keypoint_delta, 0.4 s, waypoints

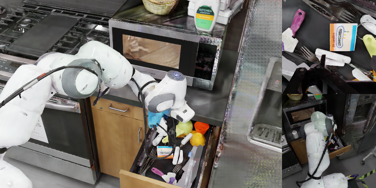R 126 1011 894, -1 100 -1, -1 1 100, 80. Camera 981, 0 65 76, 100 0 0

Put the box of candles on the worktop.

R503578502500501496500500505
